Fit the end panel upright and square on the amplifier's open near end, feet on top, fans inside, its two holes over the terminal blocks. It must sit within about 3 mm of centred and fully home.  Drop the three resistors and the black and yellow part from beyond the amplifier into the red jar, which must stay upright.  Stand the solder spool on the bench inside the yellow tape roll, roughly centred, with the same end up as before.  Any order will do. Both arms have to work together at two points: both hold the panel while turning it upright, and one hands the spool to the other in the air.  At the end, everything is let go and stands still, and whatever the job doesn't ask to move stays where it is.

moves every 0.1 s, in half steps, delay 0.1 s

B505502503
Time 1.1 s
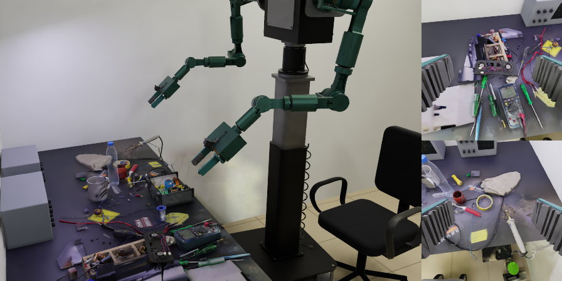C520 R417649787431568475467501595080e535598832 L488645571428565476469501595080e610597609 E500561

L497496501 B509504503
R501498504 L497496501 B513507503
B516508503
B517509503
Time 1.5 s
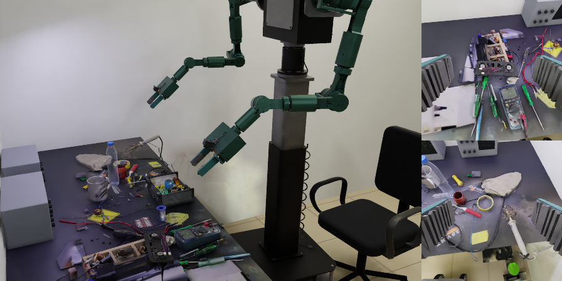C520 R416650785431568475467501594080e533598831 L487645569428565476469501595080e609597608 E500561

B518509503
B518509503
B518509503
B517509503
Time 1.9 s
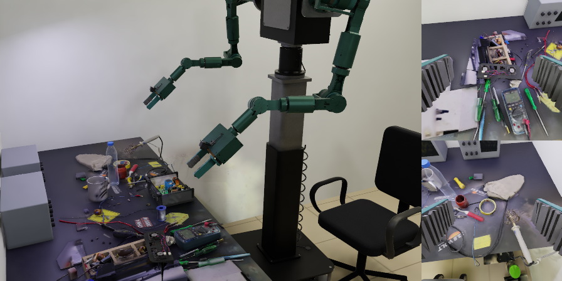C520 R412649781431568475466501594080e529598827 L484645565428565475469501595080e606597604 E500561

B517509503
B517509503
B517509503
B518510503
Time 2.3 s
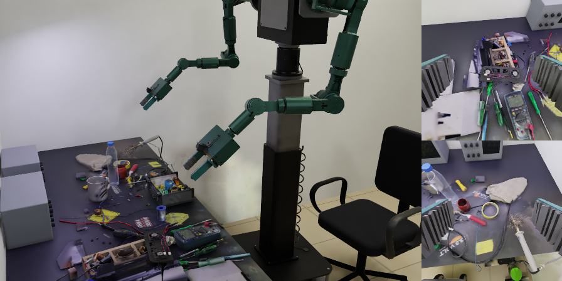C520 R408649777431568474466501594080e526598823 L482645561428565475468501595080e603597601 E500561

B518510503
B518510503
B518509504
B517509504
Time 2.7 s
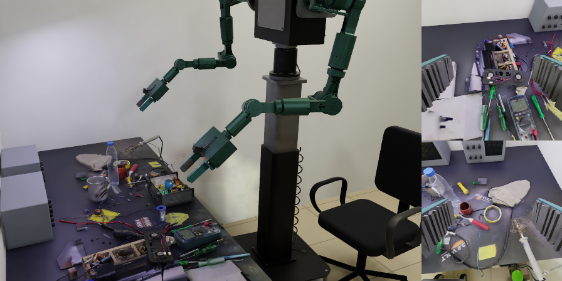C520 R405649772431568474465501594080e521598819 L479645557428565475468501595080e601597598 E500561

B517509503
B517509503
B517509503
B518509503
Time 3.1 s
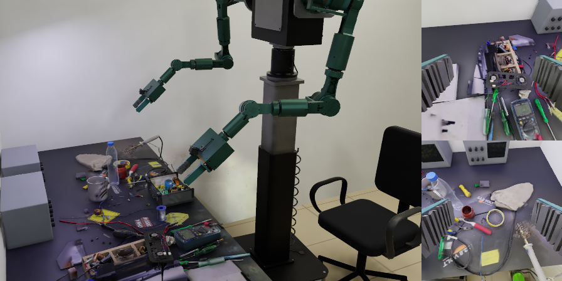C520 R400649767431568473465501594080e517598815 L477645552429565474467501594080e598597594 E500561

B518509503
B518509503
B517509503
B517509503
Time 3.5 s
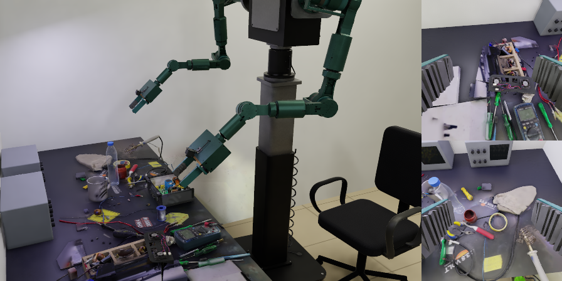C520 R396649762432568473464501593080e513598811 L474645548429565474466501594080e595597590 E500561

B517509503
B517509503
B518509503
B518509503
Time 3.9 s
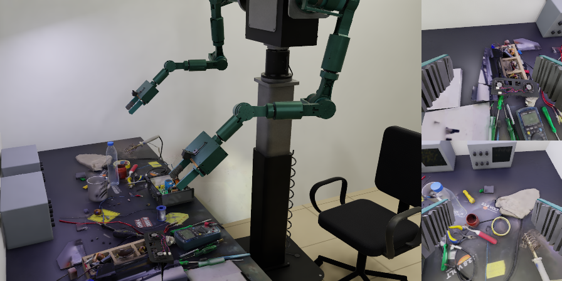C520 R393649758432568473464501593080e509598807 L472645544429565473466501594080e592597587 E500561

B518509503
B517509504
B517509503
B517509503
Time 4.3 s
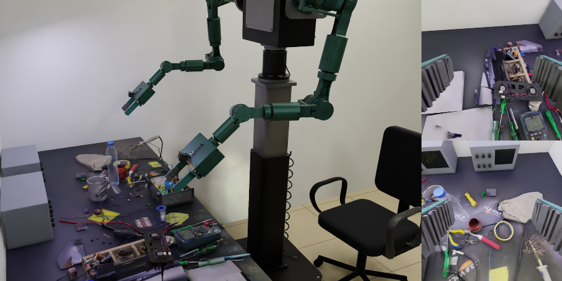C520 R389649753432568472463501593080e505598803 L469645540429565473465501594080e590597584 E500561

B517509503
B518509503
B518509503
B518509503
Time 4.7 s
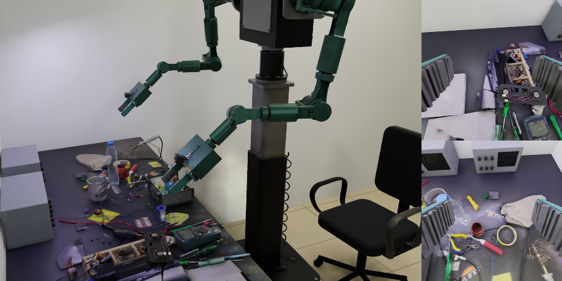C520 R385649748432568472463501593080e501598799 L467645535429565472465501594080e587597580 E500561

B517509504
B517509503
B517509503
B517509503
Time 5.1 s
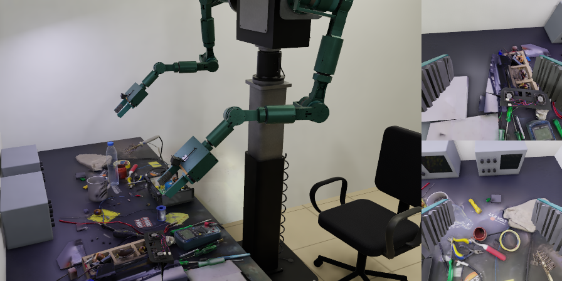C520 R382649744432568471462501593080e497598795 L465645532429565472464501593080e584597577 E500561

B518510503
B518510503
B518509503
B518509503
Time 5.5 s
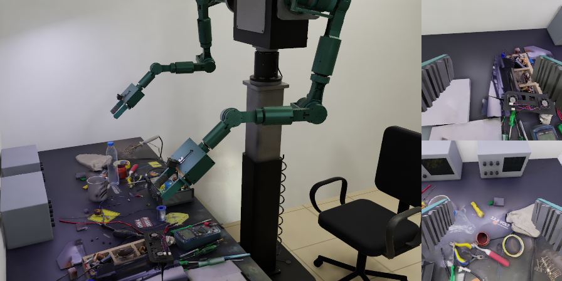C520 R379649739432568471462501592080e494598791 L462645527430565472464501593080e582597573 E500561

B517509503
B517509504
B517509503
B517509503
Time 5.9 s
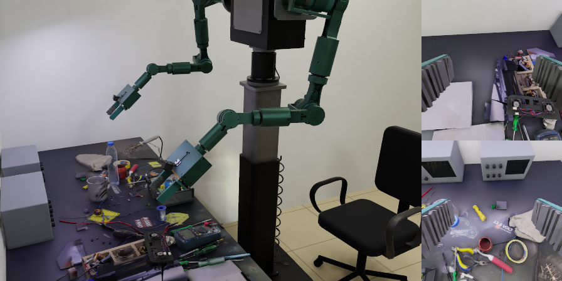C520 R375649734433568471461501592080e489598787 L460645522430565471463501593080e579597569 E500561

B518509503
B518509503
B518509503
B518509504
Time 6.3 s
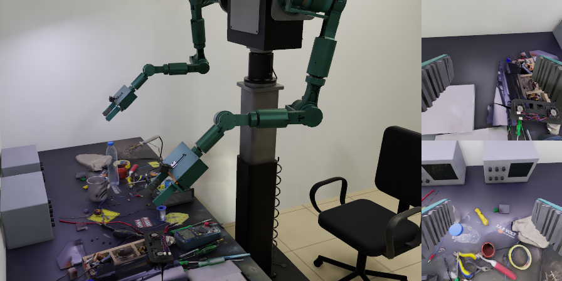C520 R371649729433568470460501592080e485598782 L457645518430565471462501593080e576597565 E500561

B517509504
B517509503
B517509503
B517509503
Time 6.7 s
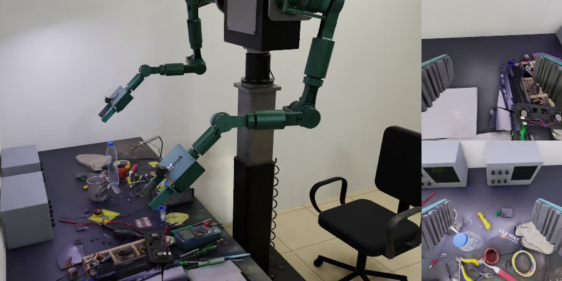C520 R368649725433568470460501592080e482598779 L456645514430565470462501592080e574597562 E500561

B518509503
B518509503
B518509503
B518509503
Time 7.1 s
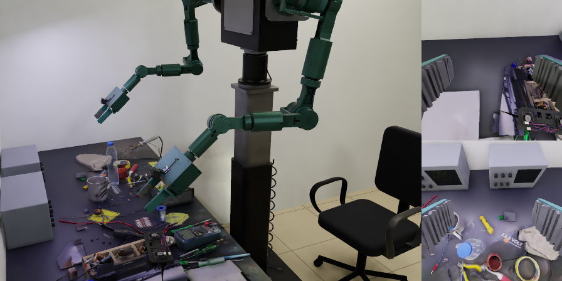C520 R364649719433568469459501591080e478598774 L453645509430565470461501592080e571597558 E500561

B517509503
B517509503
B517509503
B517509503
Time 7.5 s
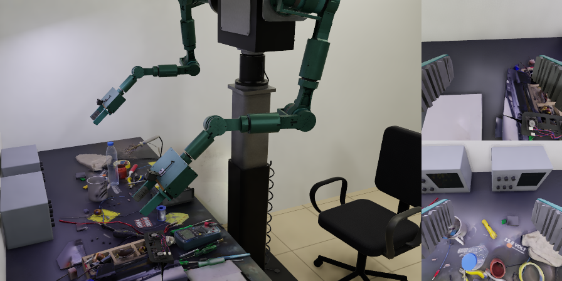C520 R361649714433568469459501591080e474598770 L451645505430565469461501592080e569597555 E500561

B518509504
B518509504
B518509503
B518509503
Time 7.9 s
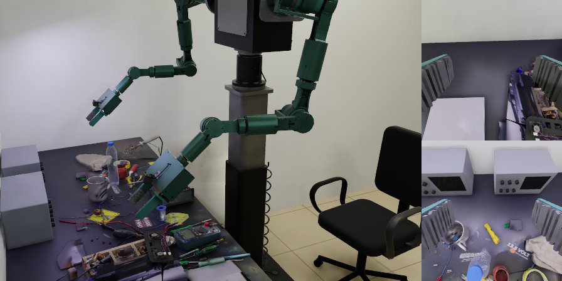C520 R357649709433568469458501591080e470598766 L449645501431565469460501592080e566597551 E500561

B517510503
B517509503
B517509503
B517509503
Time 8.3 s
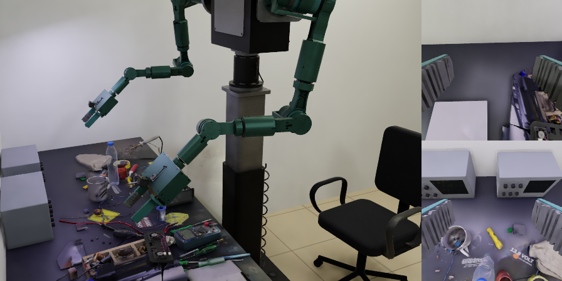C520 R354649704434568468458501591080e466598761 L446645496431565469460501591080e564597547 E500561

B518509503
B518509503
B513507502
B509505502
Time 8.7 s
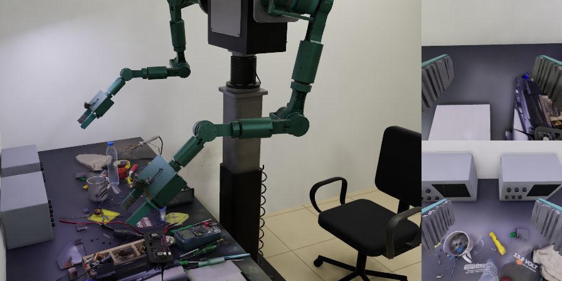C520 R351649699434568468457501590080e463598757 L444645492431565468459501591080e562597544 E500561

B504503501
hold
hold
hold
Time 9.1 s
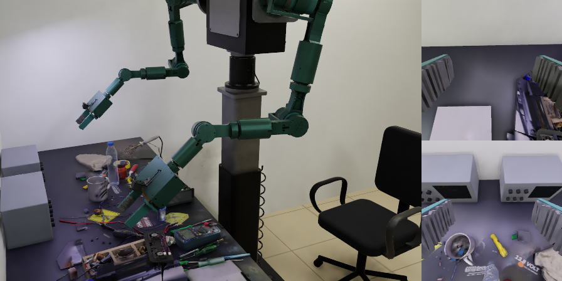C520 R350649698434568468457501590080e462598756 L444645491431565468459501591080e561597542 E500561

R500504496502498501500e498500499
R507514486504492500500e495500496
R514526471512484499500e492500489
R522538455516476499500e485500484
R530548443522468500500e483500481
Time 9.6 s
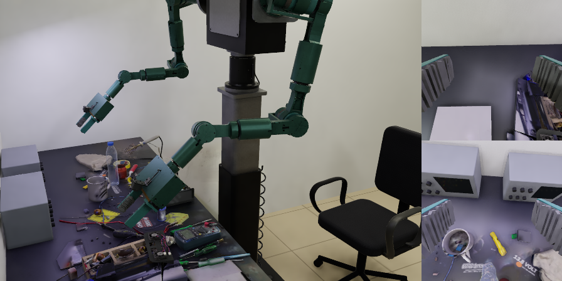C520 R352654694437570467449495586080e461598754 L444645491431565468459501591080e561597542 E500561

R540558435527462500500e479498479
R548564428530456501500e476498475
R553566426531448504500e475496473
R560568427535442506500e474496472
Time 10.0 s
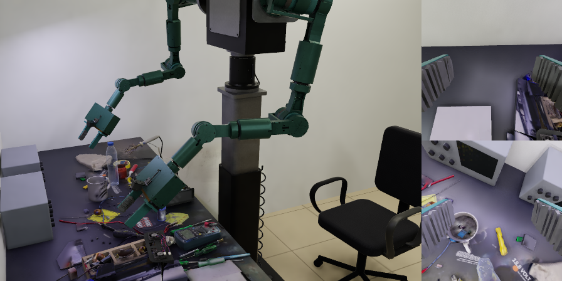C520 R360665682446576465429481568080e457598751 L444645491431565468459501591080e561597542 E500561

R565568429537438507500e470494470
R569568435538432509500e468492469
R568566446540428510500e468492469
R566562459540426513500e469490467
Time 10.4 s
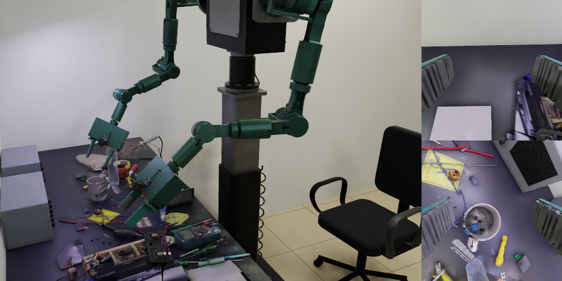C520 R374680668459584464409464519080e451596744 L444645491431565468459501591080e561597542 E500561

R561558470540426515500e468488469
R551554482539428516500e467488471
R543550494539428516500e471488473
R532542507537432516500e472488475
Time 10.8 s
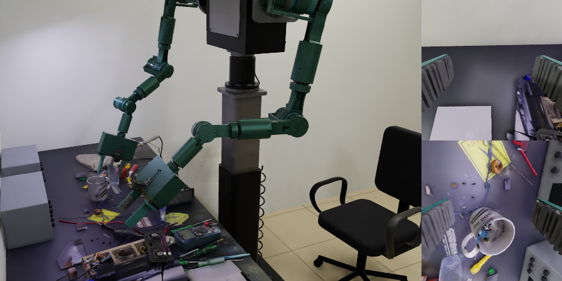C520 R388695662469591472424459450080e443594737 L444645491431565468459501591080e561597542 E500561

R523536513534436516500e473486478
R513532519531440515500e475488479
R505526522529446514500e478488481
R499520521525456512500e480488482
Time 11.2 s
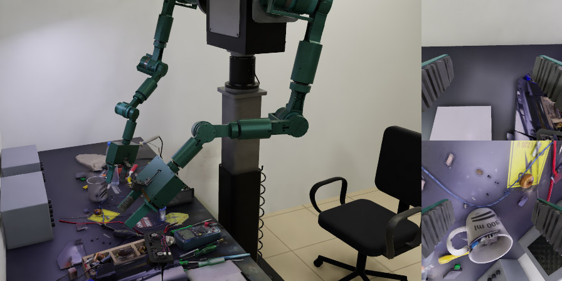C520 R393703666470593481462470412080e438591733 L444645491431565468459501591080e561597542 E500561

R496514518520466510500e485490486
R493508514514476507500e490494489
R495504506507486503500e495496493
R498502504504494502500e497498496
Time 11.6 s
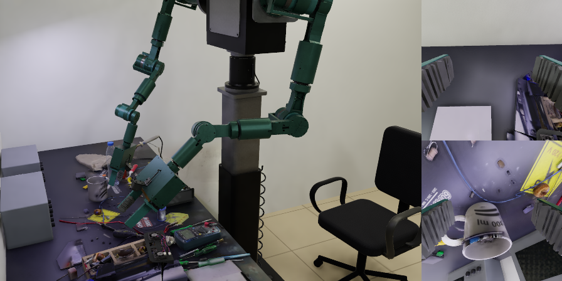C520 R392706670468594487486481403080e435590730 L444645491431565468459501591080e561597542 E500561

hold
hold
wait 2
R500500500504500495495
R500500500509500491495
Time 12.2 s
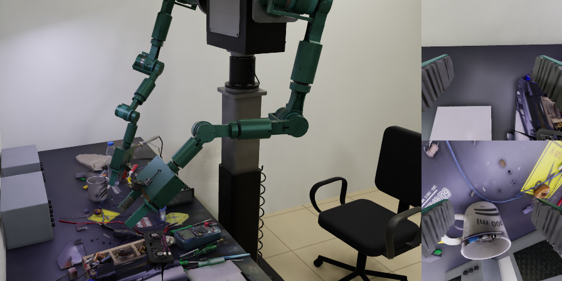C520 R392706670467594487487482402080e435589730 L444645491431565468459501591080e561597542 E500561

R502498496514500485487
R501498498520500481488
R499496493521502479484
R502496492519502478488
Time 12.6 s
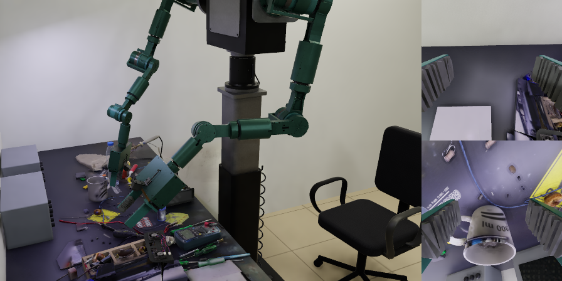C520 R392707671477597498487495401067e430585719 L444645491431565468459501591080e561597542 E500561

R500492491518502480484e473486432
R501498498518500482488 L501504498
R500504500515500487494
R499506497516500485487e505536471 L500494500
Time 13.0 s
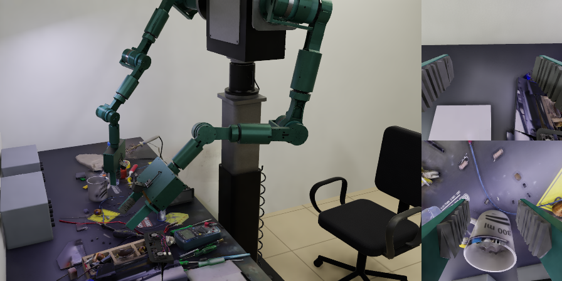C520 R393705671492599512487511401047e424578701 L444646491431565468459501591080e561603542 E500561

R502500501514500485488e515534460 L499488502
R501506498515502487494e513530460 L499484502
R506500505513502486488e504522460 L502484501
R500504500513500486488e498520463 L502484501
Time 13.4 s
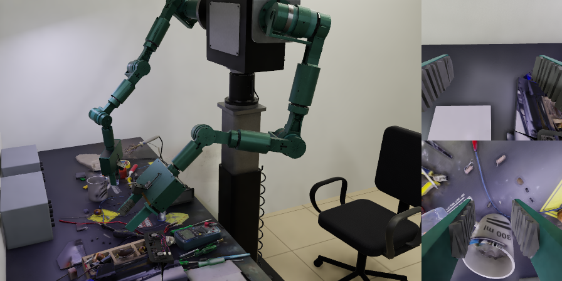C520 R393705670502597522489522403033e424585695 L444647490431565468458501591080e560614540 E500561

R506502501510500489494 L502482501
R500502500509500491500 L501482503
R495506496510500494500e493522477 L502482501
R497506496511500492494e496524476 L502482501
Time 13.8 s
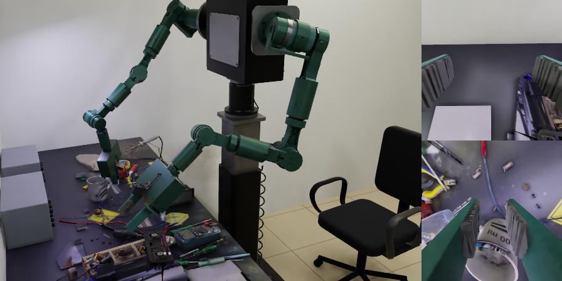C520 R393705671508595529490530405026e422589691 L444647490431565468458501591080e557623537 E500561

R503504499508500493494e494524480 L504484502
R499504497508500493500e492522480 L501482503
R499504497504500495500 L502482501
R496506498 L504482502
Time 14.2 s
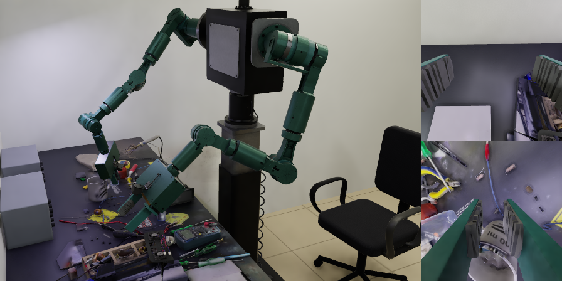C520 R394705670513593534492535407021e420594687 L444647490431565468458501591080e554631535 E500561

L504480502
L500484500e495496496
L502486501e498492499
L502490501e500492500
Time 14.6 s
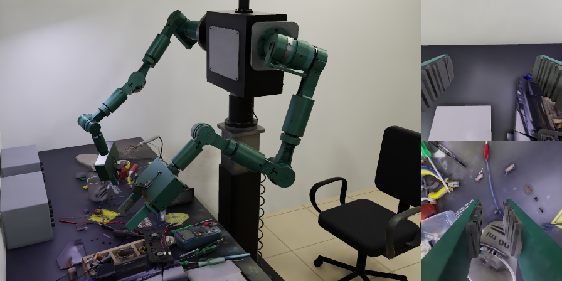C520 R393706670514593534492535407021e420595687 L444646490431565468459501591080e552633533 E500561

L500494500e502492501
Le503492504
Le503492504
Le505492503
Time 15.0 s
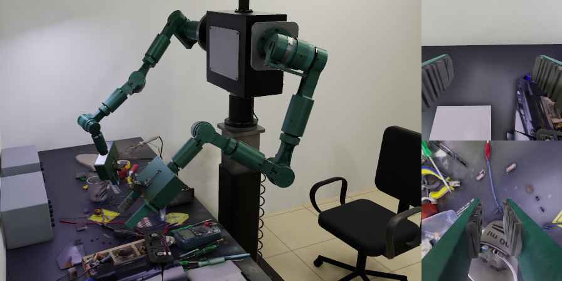C520 R393706670513593535492536407021e420595687 L444645491431565468459501591080e552633533 E500561

Le505492504
Le505494504
Le505492504
R496512505495502506500
